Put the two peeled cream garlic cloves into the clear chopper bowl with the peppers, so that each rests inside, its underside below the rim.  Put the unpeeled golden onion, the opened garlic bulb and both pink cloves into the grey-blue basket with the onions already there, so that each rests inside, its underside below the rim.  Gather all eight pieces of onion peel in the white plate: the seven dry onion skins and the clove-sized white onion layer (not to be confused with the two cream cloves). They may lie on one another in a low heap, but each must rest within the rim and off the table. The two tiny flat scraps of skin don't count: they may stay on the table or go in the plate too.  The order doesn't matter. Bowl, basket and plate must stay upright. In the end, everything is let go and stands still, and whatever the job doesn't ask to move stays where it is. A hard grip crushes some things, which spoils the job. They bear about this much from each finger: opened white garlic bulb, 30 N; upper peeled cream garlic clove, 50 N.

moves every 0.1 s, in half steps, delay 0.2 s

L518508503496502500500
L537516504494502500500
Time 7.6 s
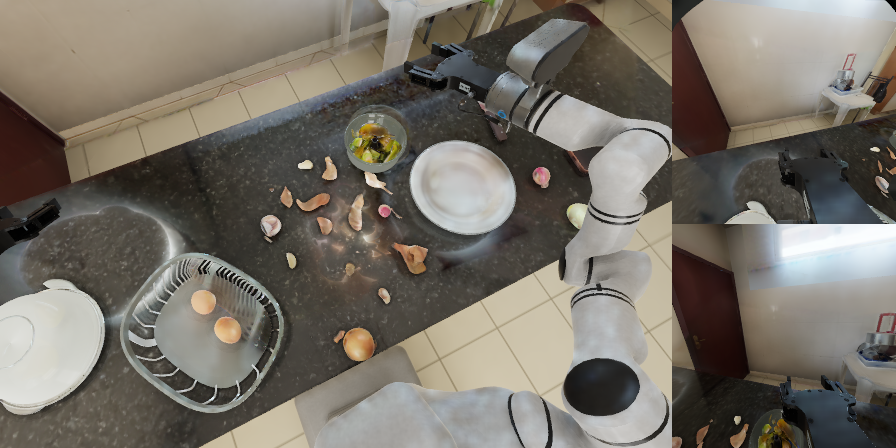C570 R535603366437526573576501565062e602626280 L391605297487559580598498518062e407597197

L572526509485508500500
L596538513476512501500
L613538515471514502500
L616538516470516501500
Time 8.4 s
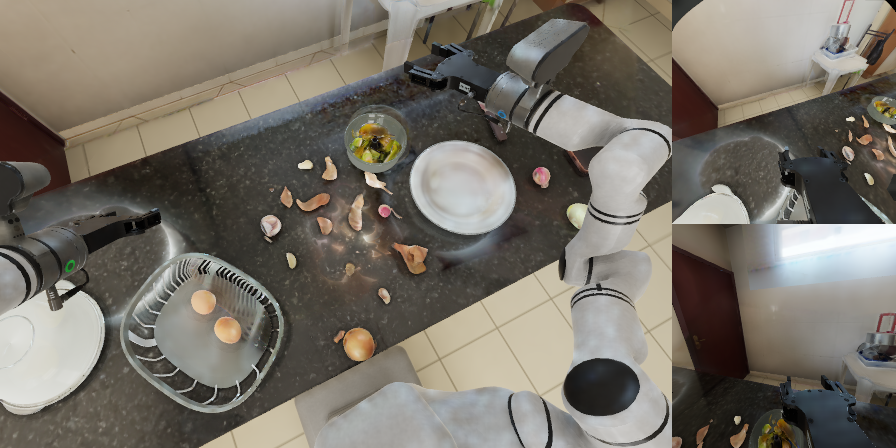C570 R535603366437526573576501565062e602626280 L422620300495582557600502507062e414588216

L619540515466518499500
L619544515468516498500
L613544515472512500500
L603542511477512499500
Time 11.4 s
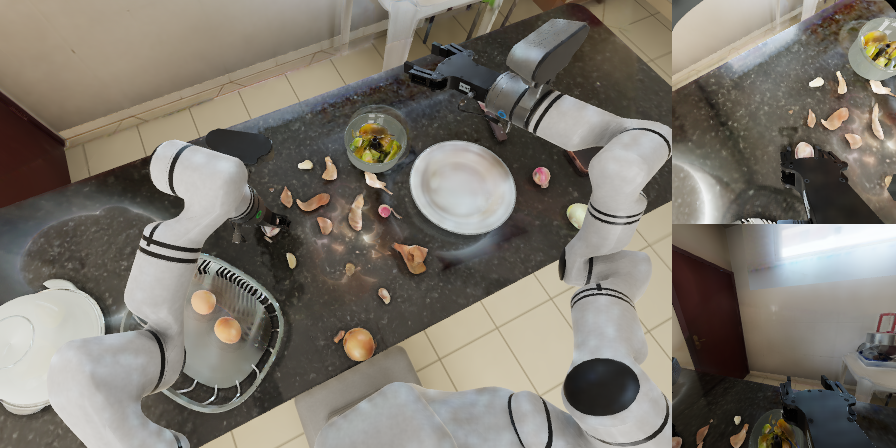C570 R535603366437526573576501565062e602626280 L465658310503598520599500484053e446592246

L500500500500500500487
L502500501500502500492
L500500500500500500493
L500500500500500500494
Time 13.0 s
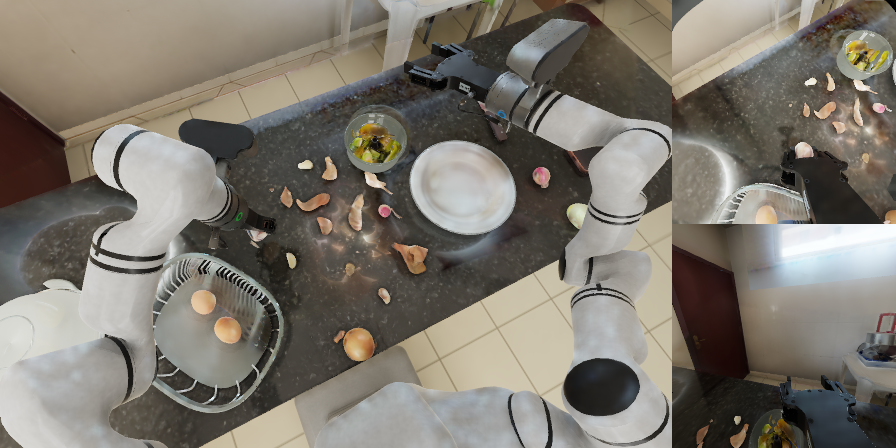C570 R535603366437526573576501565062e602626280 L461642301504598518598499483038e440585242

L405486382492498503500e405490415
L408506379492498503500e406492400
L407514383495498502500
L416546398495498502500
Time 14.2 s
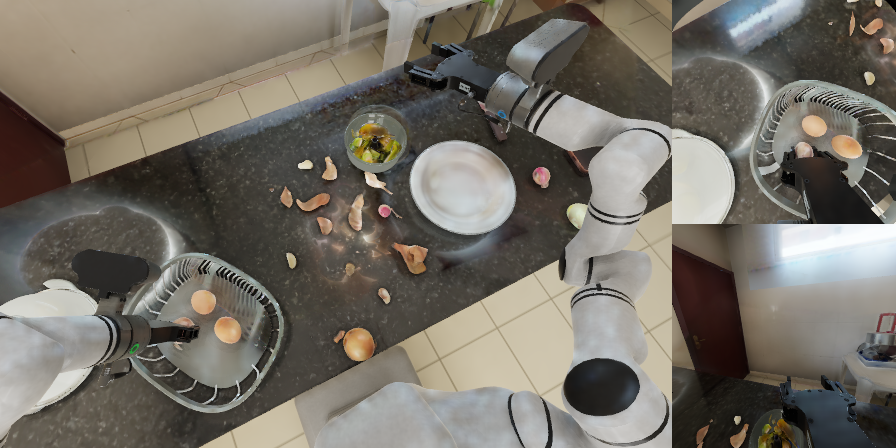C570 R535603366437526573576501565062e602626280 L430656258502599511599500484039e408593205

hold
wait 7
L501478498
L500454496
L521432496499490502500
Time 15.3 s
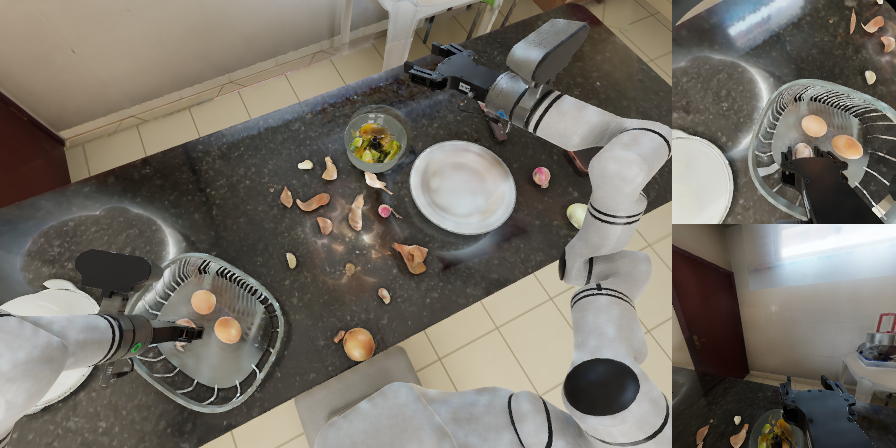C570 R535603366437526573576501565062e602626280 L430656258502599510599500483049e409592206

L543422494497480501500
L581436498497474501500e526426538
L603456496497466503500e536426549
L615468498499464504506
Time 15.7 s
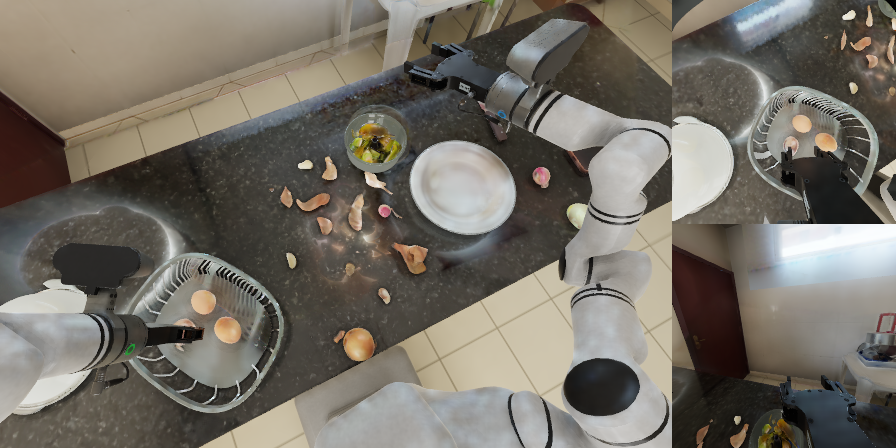C570 R535603366437526573576501565062e602626280 L437644256501600508600499497049e411584210

L617480499497462503506
L620490496495464502508
L620492496495464502505e579454566
L621496494496462500505e588456561
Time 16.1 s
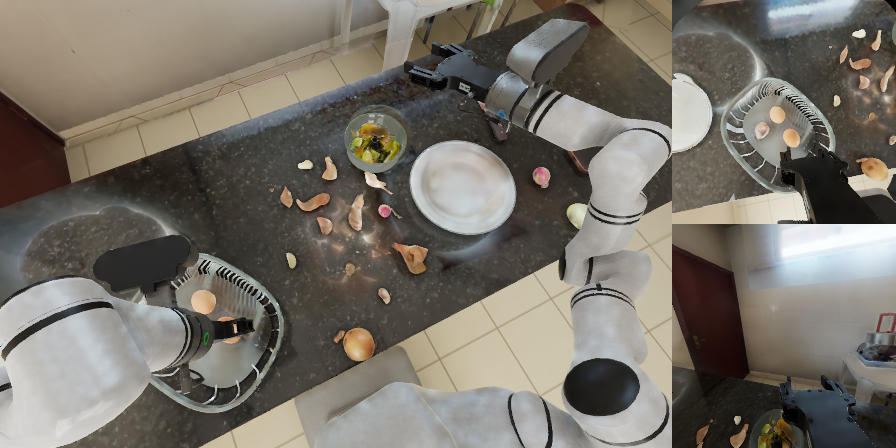C570 R535603366437526573576501565062e602626280 L459639255497600505595502530055e421572222

L622498497496460500500
L623504493493462501500
L625506494493462501500
L620508492496468500500
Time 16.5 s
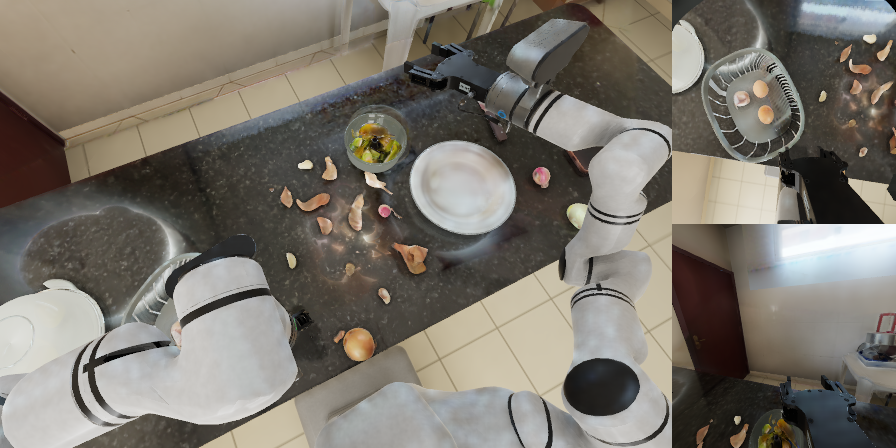C570 R535603366437526573576501565062e602626280 L482638254495600499580504560060e439565235

L613512491496474500500
L581516491497484501500
L552518493497492501500
L521510496
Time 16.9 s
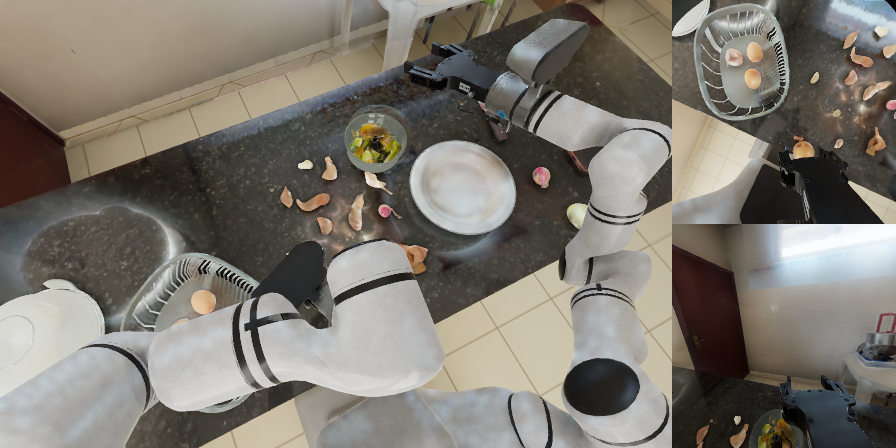C570 R535603366437526573576501565062e602626280 L505640253496600496563506577061e457563242

L509504499
hold
hold
hold
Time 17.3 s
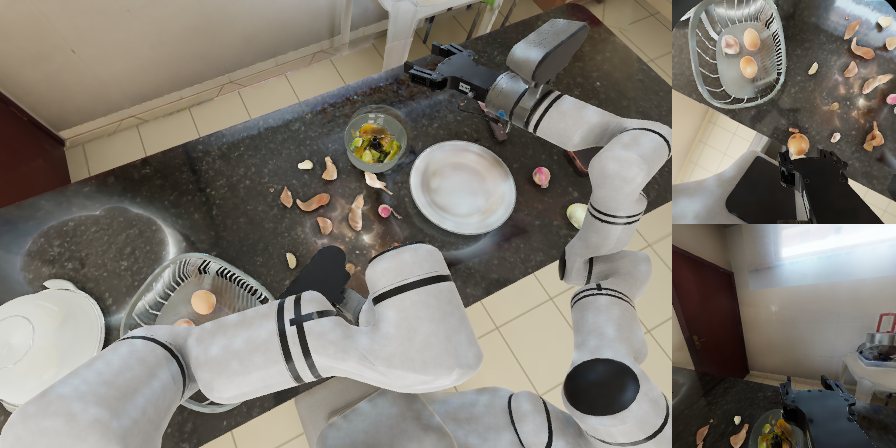C570 R535603366437526573576501565062e602626280 L509641253496600494561507579061e463564243

hold
L500524496
L499546493
L497558490
L499562493
L500548494
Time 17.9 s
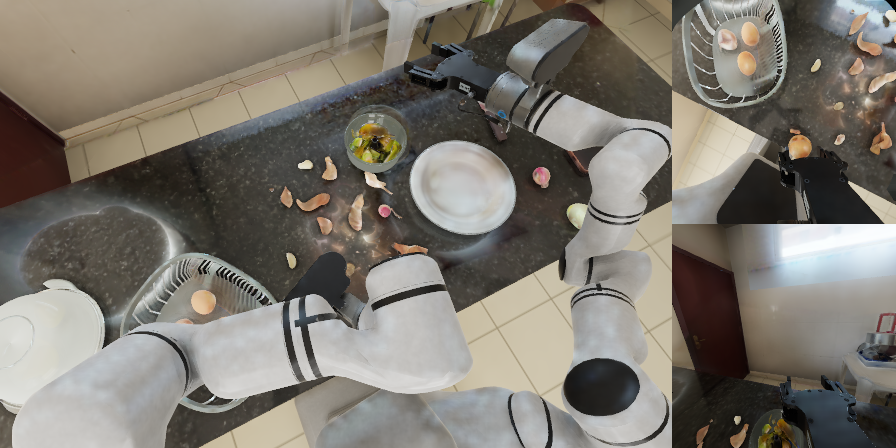C570 R535603366437526573576501565062e602626280 L509647252495600495561507579061e462566244

L500532494
L501516498500500500460
L501506498500500500460
L501502498501500498460
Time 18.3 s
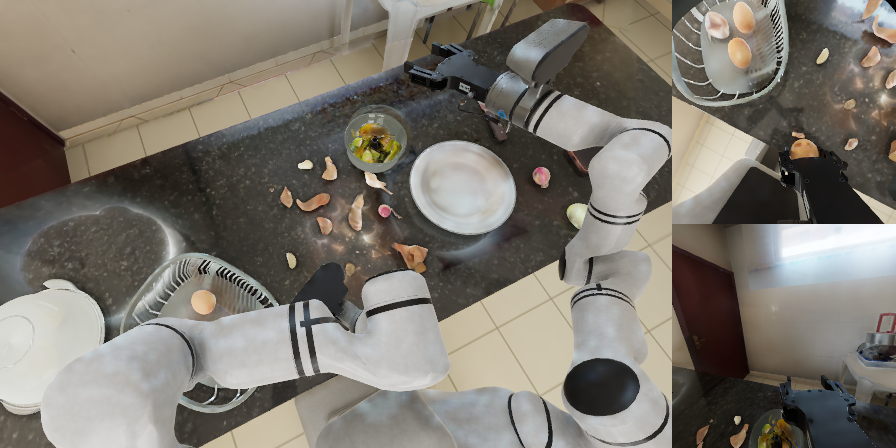C570 R535603366437526573576501565062e602626280 L509656251495600494561507579057e461570246

L500502500500500500460
L500502500500500500460
hold
hold
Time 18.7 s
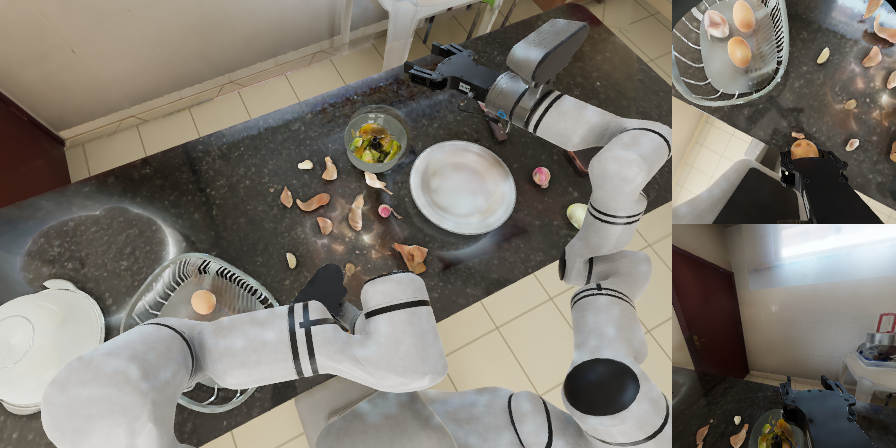C570 R535603366437526573576501565062e602626280 L509656251495600495561507579054e461570246

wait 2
L498482499
L496462500
L460438499
L422428495
L387430492
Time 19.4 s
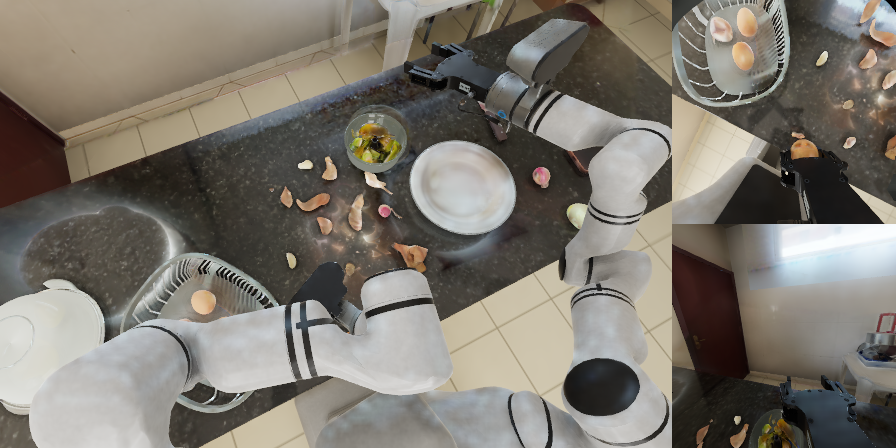C570 R535603366437526573576501565062e602626280 L507651251496600494562507578054e459568244

L374436491
L364450489
L361460486
L360484483
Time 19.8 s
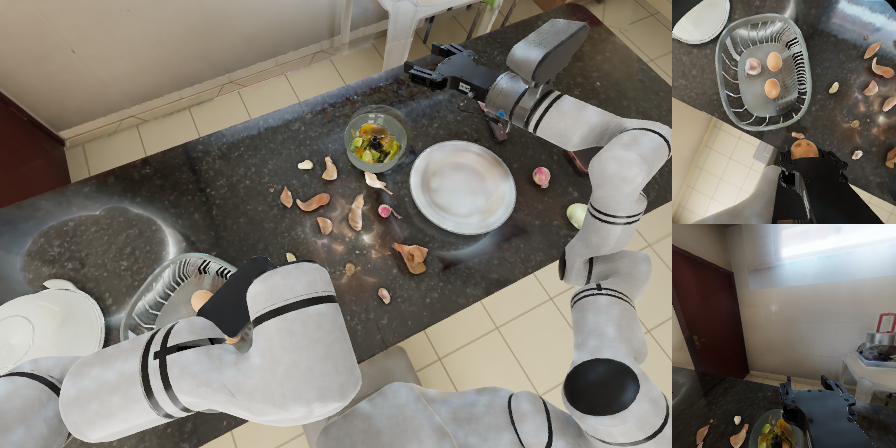C570 R535603366437526573576501565062e602626280 L486638249496600494563507578054e442563235

L360506483500494500490
L396550484500494500490
L432584488499492502490
L471584491
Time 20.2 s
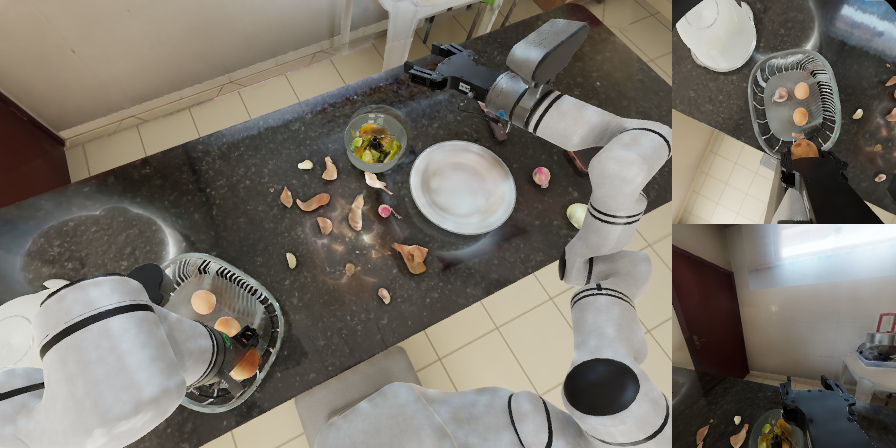C570 R535603366437526573576501565062e602626280 L460637246496600495563507578054e423566221

L490568492
L500548494
L500532496
L501516498501500498514
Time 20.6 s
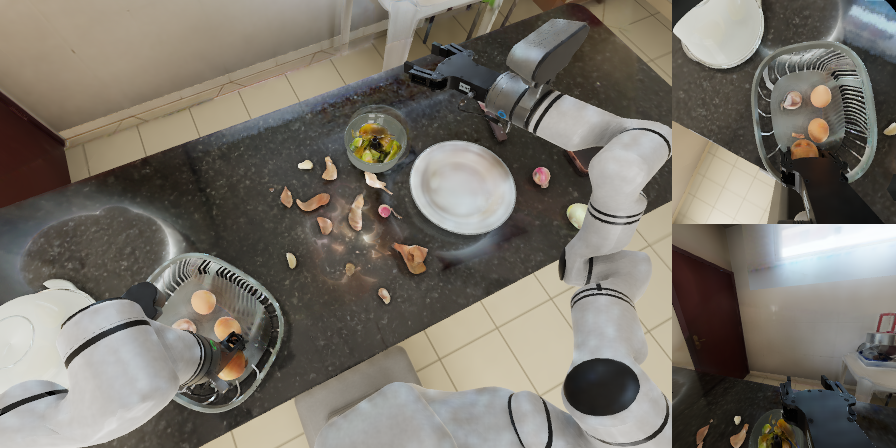C570 R535603366437526573576501565062e602626280 L453651244495600495561507579054e417573216

L500504500501500498508
L500500500500500500507
hold
hold
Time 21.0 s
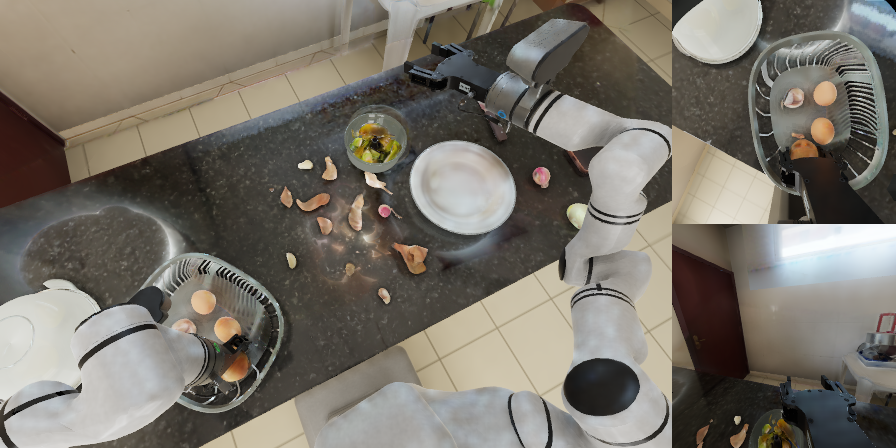C570 R535603366437526573576501565062e602626280 L453655244496600494561507579059e416575216

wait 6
R517510494495502496500 L499480502
R535520488491502494500 L501458503
R567536477482506486500 L474438507502508501500
R590552469472508478500 L444426510504514501500
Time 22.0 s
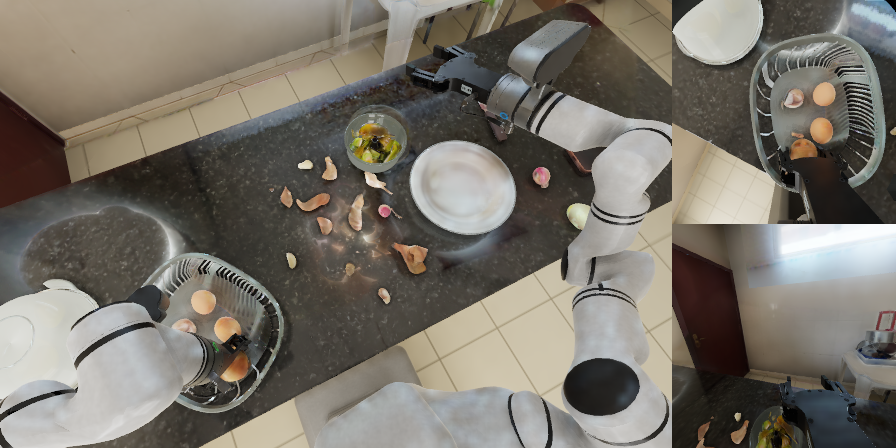C570 R537604365438529573576501565062e604625279 L454652244496600494561507579061e416574216

R601554467467510474500 L414430511504514501500
R601554467464512473500 L399438511504518501500
R601552467461512469500 L386446510504520501500
R600550467461512469500 L385452512504520501500
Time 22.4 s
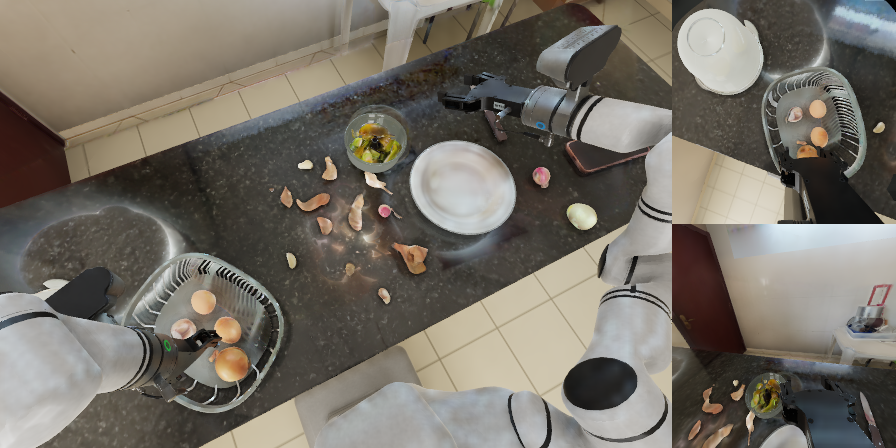C570 R554615358447552567580503560062e612616277 L441639246495600497572506569061e415569209

R598548466461512469500 L383458512504520501500e497478460
R595548467461512469500 L385462512506520500500e502476468
R595546467460514471500 L382462515508518501500
R593544466460514471500 L382468515506518500500
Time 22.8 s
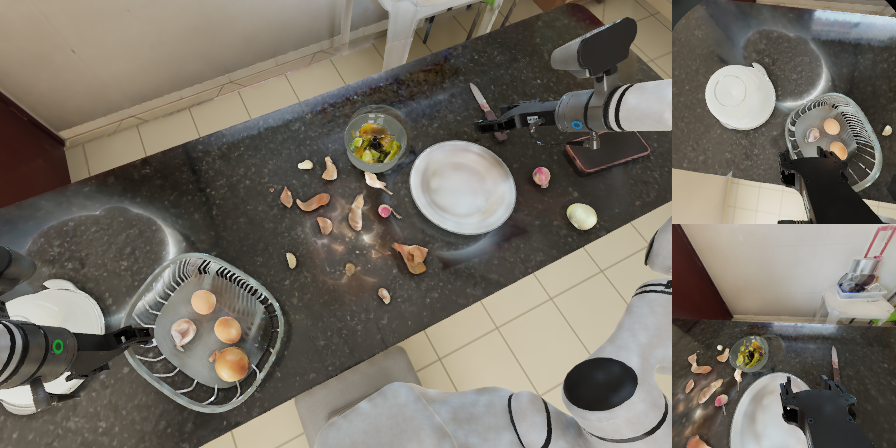C570 R575627351467579551585501552062e617602278 L418629249494600500584505553061e413566202

R595546467462512472500 L396484512504512500500
R595546467465510475500 L411496514503510499500
R591548467468510477500e491468507 L448514512
R585546469473510481500e491476507 L485528511
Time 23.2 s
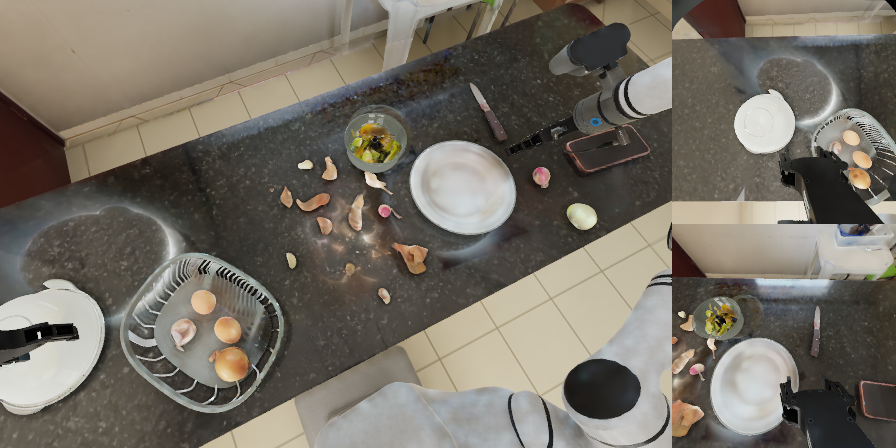C570 R592637345487595530589498546062e616592281 L397624251493600505591505542061e414565202

R559534483483508489500 L499522504
R536528491490506492500 L500508500e499494491
R512516496 Le503490493
R503506499 L498496506
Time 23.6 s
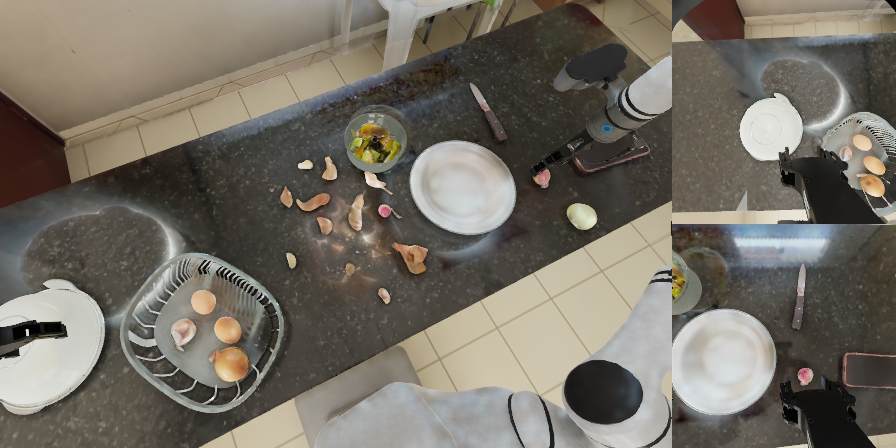C570 R610647338503599510591493541062e614587282 L390628252493600505591504540061e414566205

L499498504
hold
hold
hold
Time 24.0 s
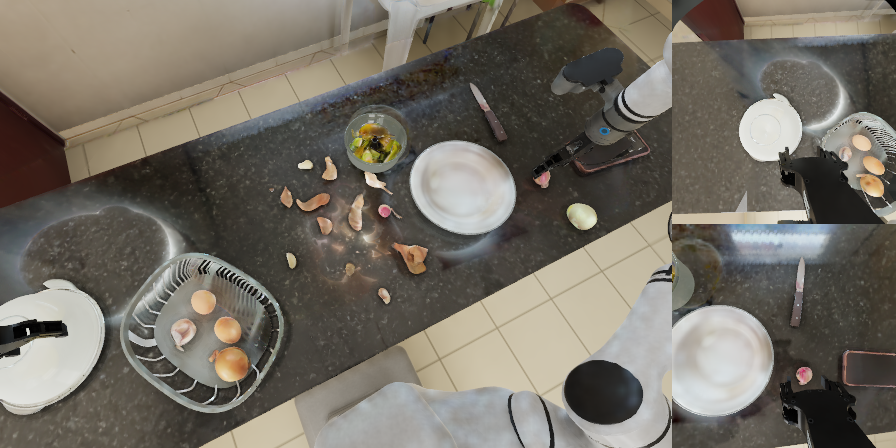C570 R611648338504600509591493541062e613588283 L390628253493600505592504540061e415565205

R504516501500498500500
R508532501500496500500
R509540499499494502500
R504542500
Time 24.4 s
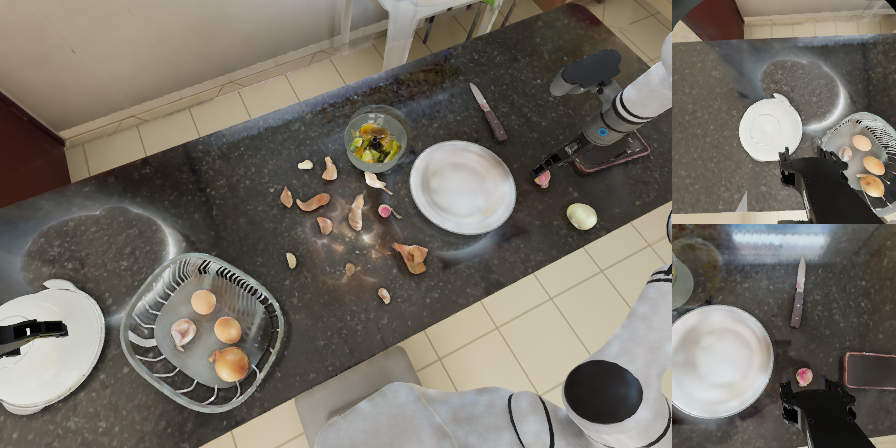C570 R611649338504599510591493541062e614588283 L389628252493600505592504540061e415565205

R502534501
R500524500
R500512500501500498460
R501504498501500498460
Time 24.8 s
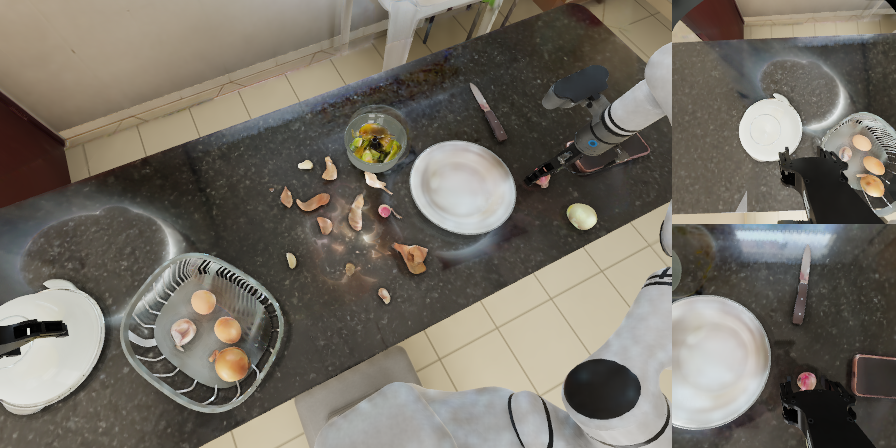C570 R612657338502600509590494544062e615593281 L389628253493600505592504540061e415565205

R502500501500498500460
R502500501500500500465
R500500500500500500466
R500500500500500500466
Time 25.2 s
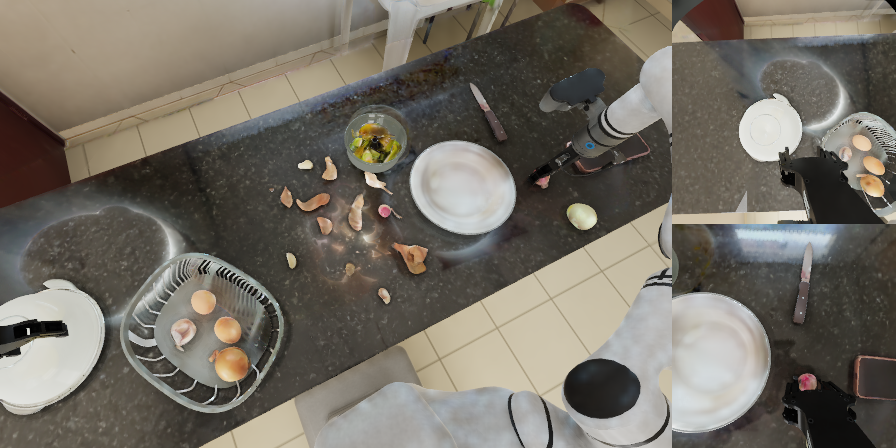C570 R612658338503599510590493544035e615594281 L389628253493600505592504540061e415565205

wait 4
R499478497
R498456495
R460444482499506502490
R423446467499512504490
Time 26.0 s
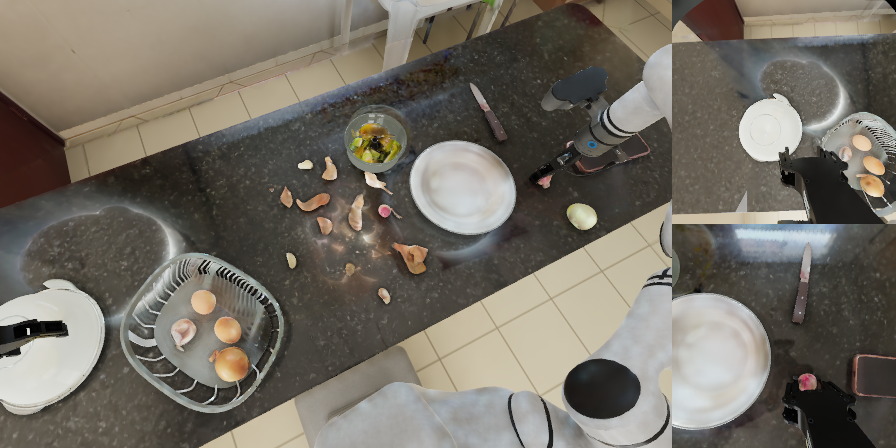C570 R612657338503600509590493544035e615593281 L389628253493600505592504540061e415565205

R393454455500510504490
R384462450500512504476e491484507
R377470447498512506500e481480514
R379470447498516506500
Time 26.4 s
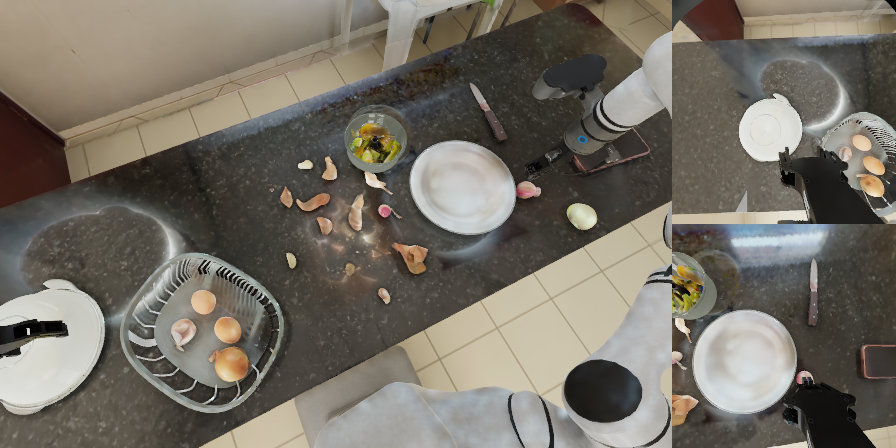C570 R595646330501600508594496533002e613590283 L389628253493600505592504540061e415565205

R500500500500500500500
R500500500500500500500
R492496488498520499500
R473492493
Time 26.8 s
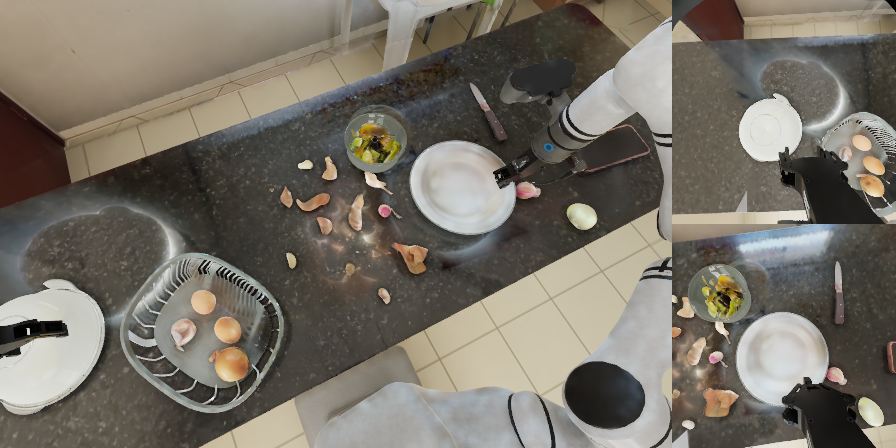C570 R580643325498600508595500532000e611588285 L389628253493600505592504540061e415565205

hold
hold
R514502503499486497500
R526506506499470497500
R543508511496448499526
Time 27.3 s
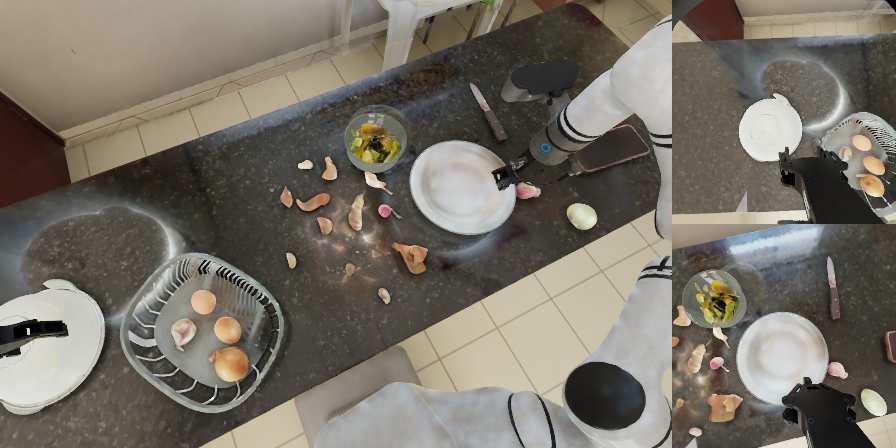C570 R580642324499600507596499526000e610588285 L389628253493600505592504540061e415565205

R555508513496428499526e525472475
R557510514497424497540e522468477
R557506514497422497536
R552508514495424496525
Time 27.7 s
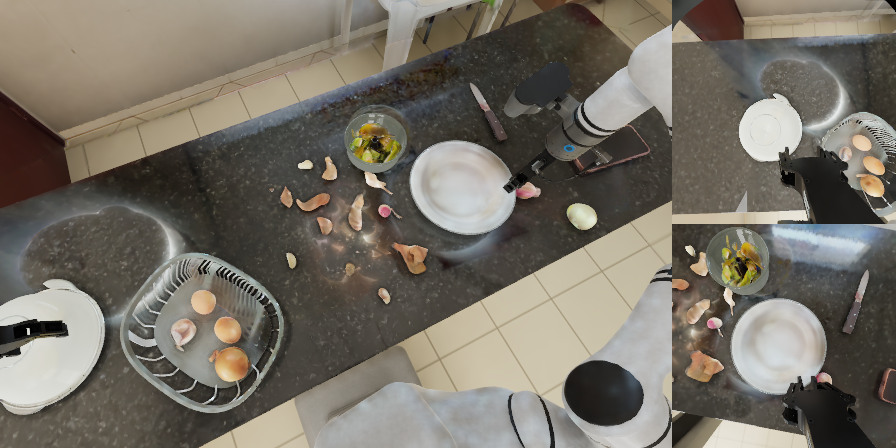C570 R589644326498600504574499567027e613586282 L389628253493600505592504540061e415565205

R552512514495430496510
R536514512498452499500
R523518507500476500500
R510512502500488500500e504494495
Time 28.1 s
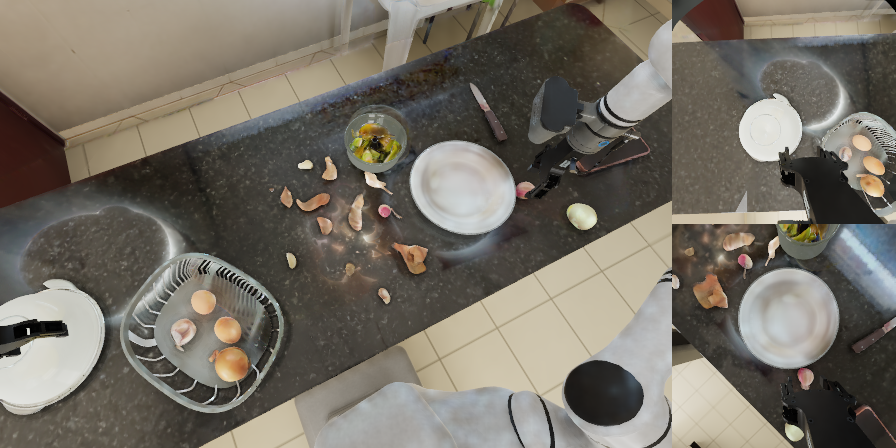C570 R599647329500600500526500596057e614583281 L390628253493600505592504540061e415565205

R504504500e501490496
hold
hold
hold
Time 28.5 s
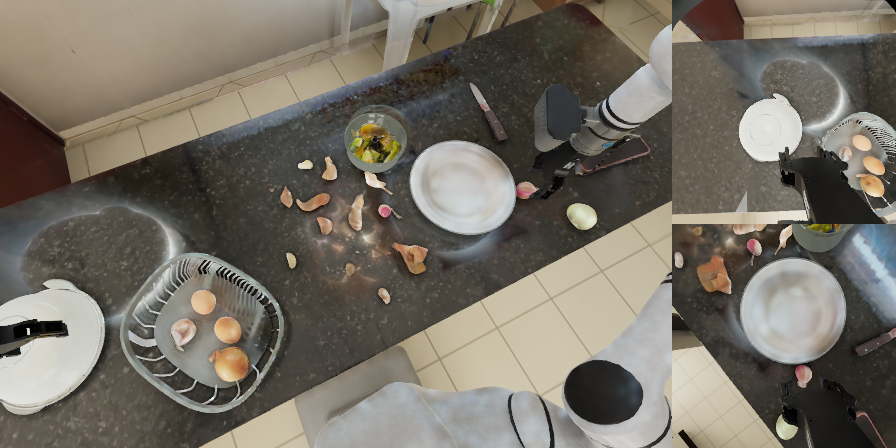C570 R602649329500600500518500598058e615583281 L390628253493600505592504540061e415565205

hold
R499516502500494500500
R501530503500488500500
R500540500498488499500
R501542498498488499500
R499536497498492499500
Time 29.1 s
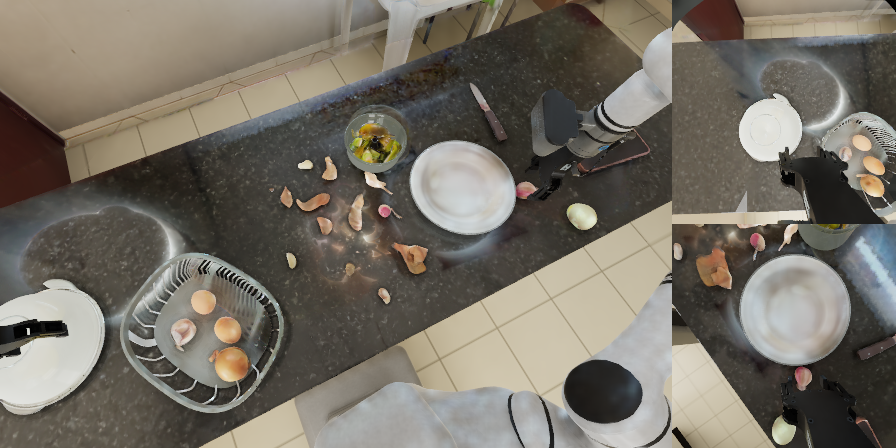C570 R601651330500600501514499599058e615584281 L389628253493600505592504540061e415565205

R501528498
R500514500500500500460
R501506498500500500460
R501502498500500500460
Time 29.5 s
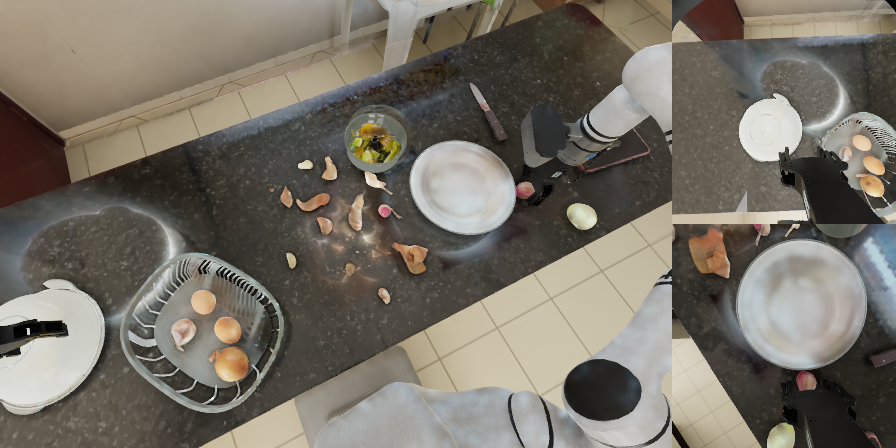C570 R602658330500600500509500600052e616588281 L389628253493600505592504540061e415565205

R500500500500500500466
R500500500500500500466
R500500500500500500466
hold
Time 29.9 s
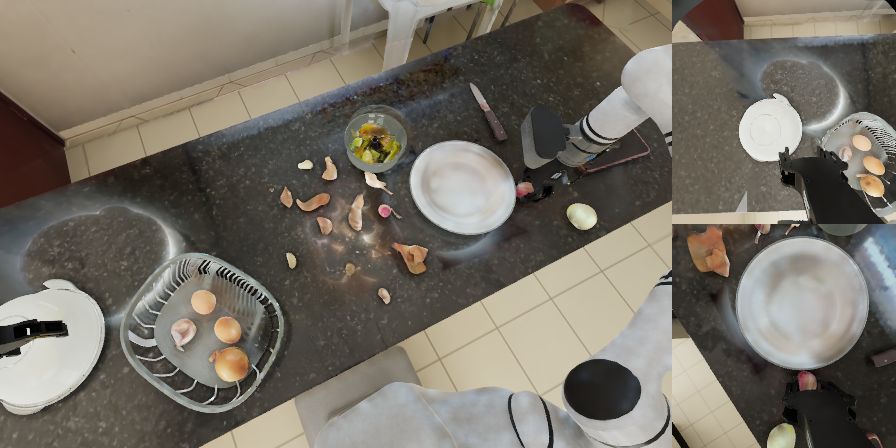C570 R602659330500600500509500600035e616588280 L389628253493600505592504540061e415565205

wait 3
R500476500
R500452500
R470436488
R441430474501500503490
R407442458502496505490
R390456447502498505490
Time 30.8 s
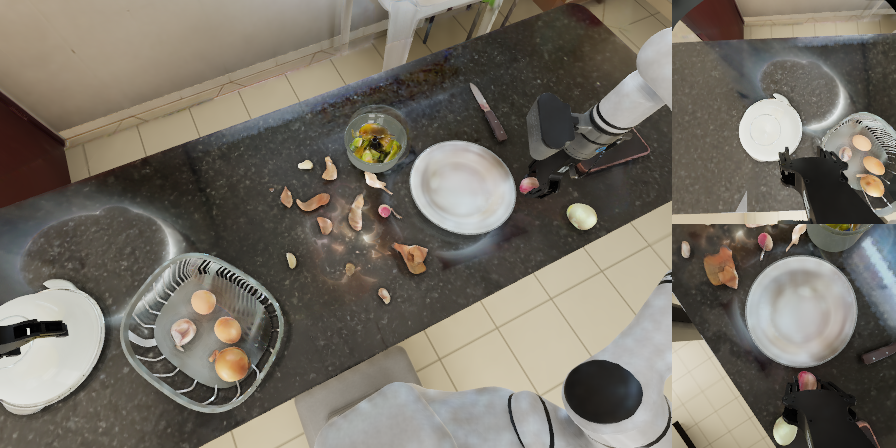C570 R598649327500600499510501599035e615584281 L389628253493600505592504540061e415565205

R378468438500496506490e487476506
R377474440501494507490e478472511
R375476441504494506490
R375480441504496506490
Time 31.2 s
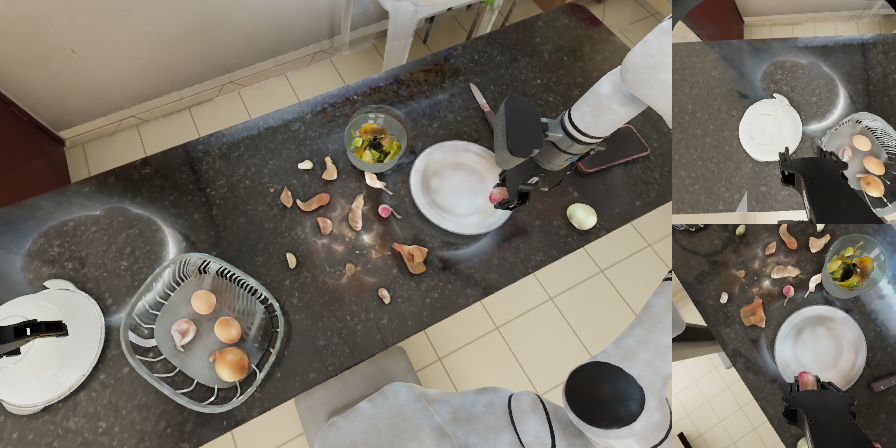C570 R578642318496600499512501599035e613580282 L389628253493600505592504540061e415565205

R371484440501494509490
R369486439501492509490
R367490438503494510490e425480532
R368490437503494510490e415480529
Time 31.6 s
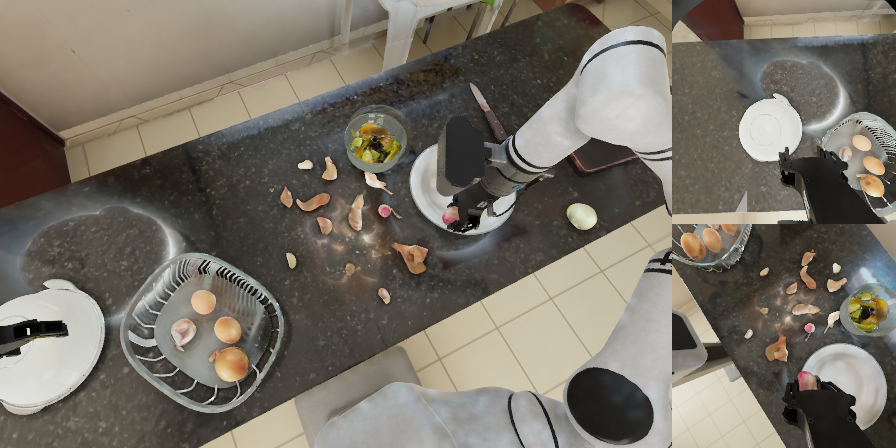C570 R553638306491600501512500599035e604577287 L390628253493600505592504540061e415565205

R370490437503494510490
R366492436503492510490
R368496437503494508490
R367496434503496510490
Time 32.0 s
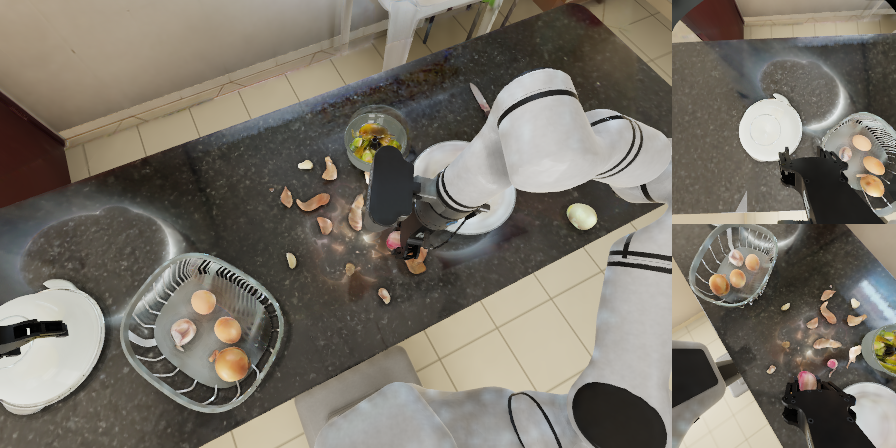C570 R523636292484599502512500599035e584574294 L390628253493600505592504540061e415565205

R367498434501494509490
R369500435501494509490
R370504433501496509490
R370506433501498507490
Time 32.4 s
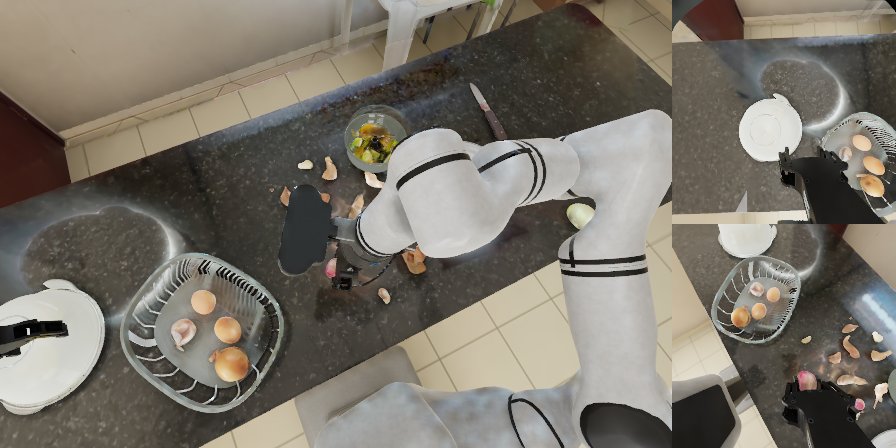C570 R496635279478598503510499599035e561572293 L390628253493600505592504540061e415565205

R370510433501498507490e383510447
R370512431501496507490e390514437
R375522431500498504490
R374526432500498504490
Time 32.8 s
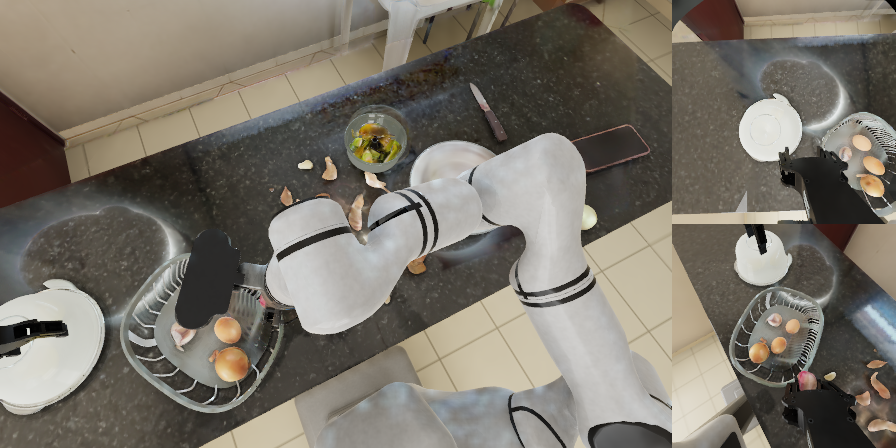C570 R469637267472596504510499599035e539573284 L390628253493600505592504540061e415565205

R386540441502498505490
R397552446
R435560468
R468562487499500502490
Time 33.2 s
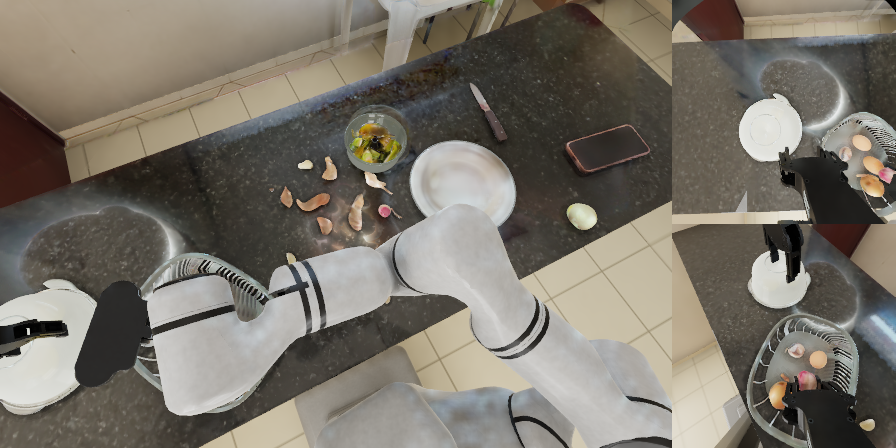C570 R444642255468595504510499600035e521576269 L390628253493600505592504540061e415565205

R487548501e492532499
R491532501
R494516498500500500514
R499506502501500498513
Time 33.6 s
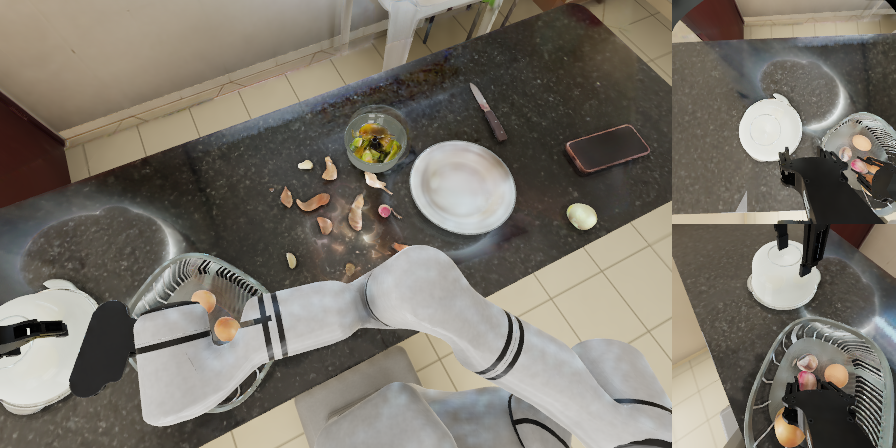C570 R437653253467594504509499600035e516582262 L390628253493600505592504540061e415565205

R499500502500500500511
hold
hold
hold
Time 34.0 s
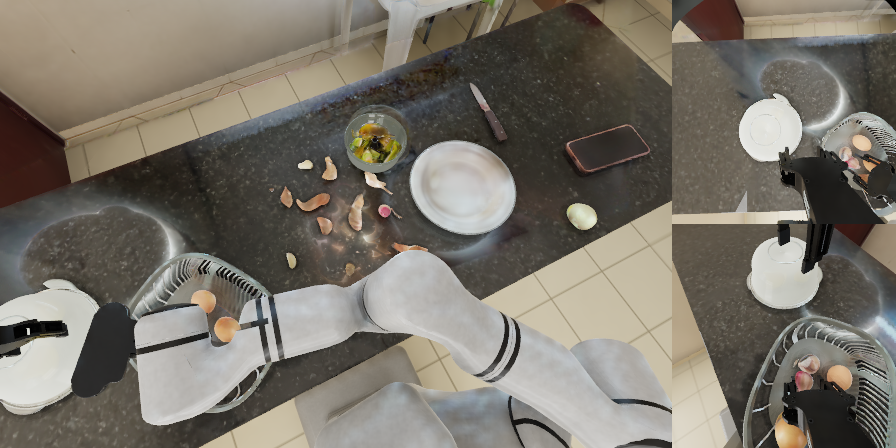C570 R437654253468595504509499600046e515583262 L390628253493600505592504540061e415565205

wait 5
R509480499
R516458498
R539440509501498498500
R564432519500498496500
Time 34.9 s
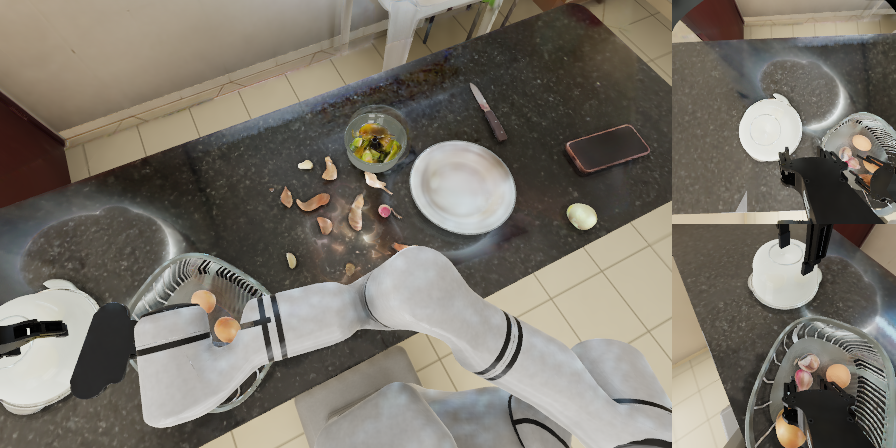C570 R438652253467594504509499600046e516581263 L390628253493600505592504540061e415565205

R595450538500498494500
R616468549500498494500
R629488556499496491500
R628494557500496489505
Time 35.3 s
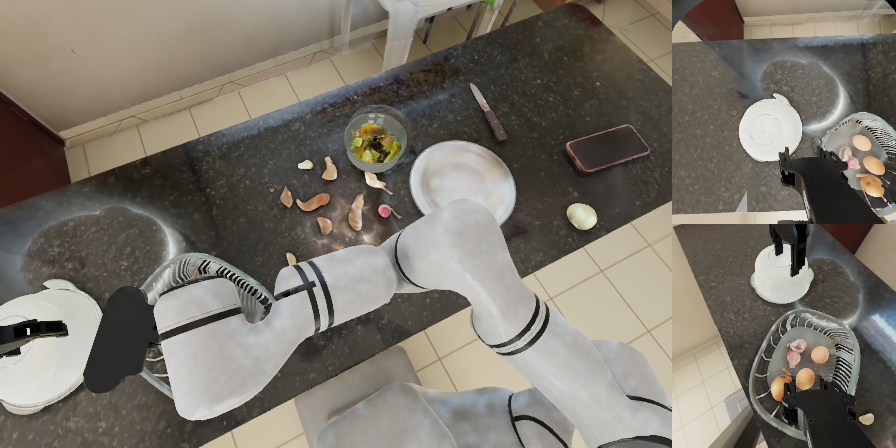C570 R453641256471596503507499600046e525576273 L390628253493600505592504540061e415565205

R630502558500498489510
R627504555500496489508e588524559
R629510556498496488508e590528549
R629514554498498488505
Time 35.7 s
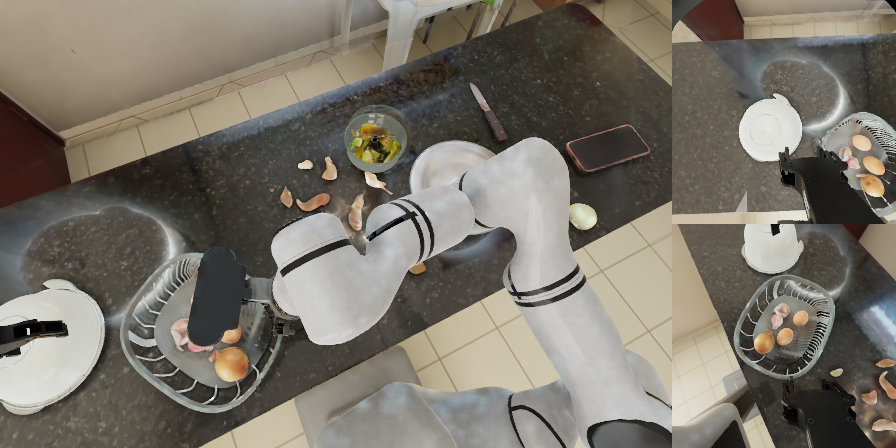C570 R479640267477597502503499600054e542576288 L390628253493600505592504540061e415565205

R631516555500498489500
R629516554500496489500
R629520554498498488500
R629522554500500489500
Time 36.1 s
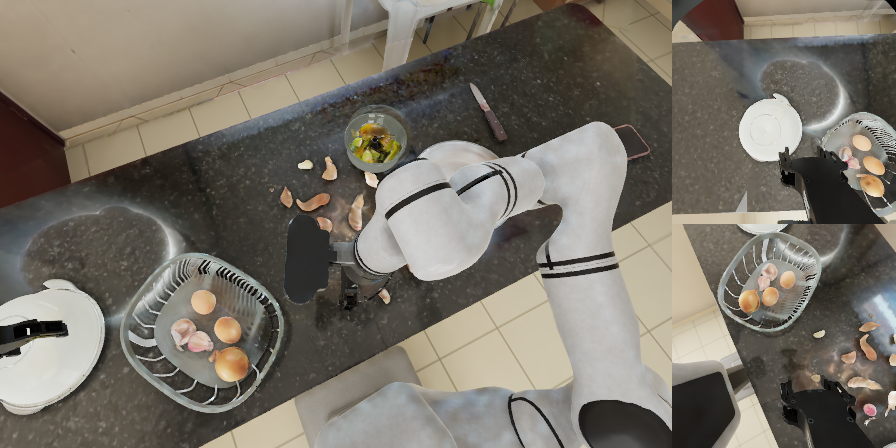C570 R502642276484599501500499600060e560580296 L390628253493600505592504540061e415565205

R622522551499500491500
R615522546499500493500
R584522532499504493500e584500480
R555522520500504496500e555494481
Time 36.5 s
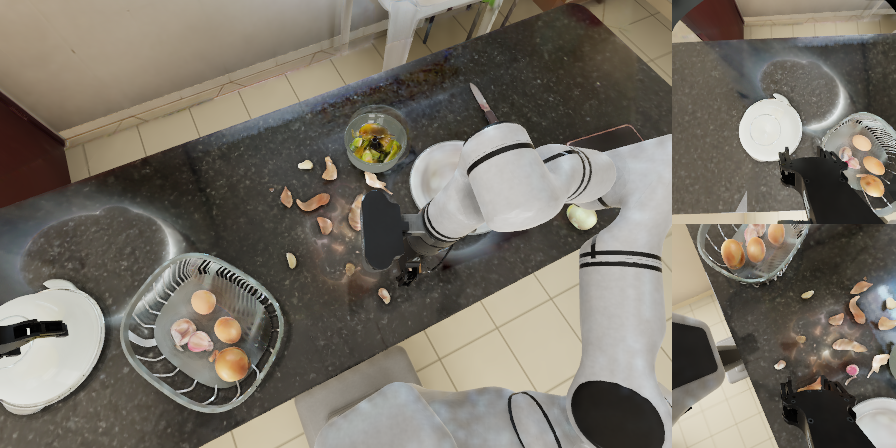C570 R530646288491600500495500600060e584585296 L390628253493600505592504540061e415565205

R522510509
R507504503
hold
hold
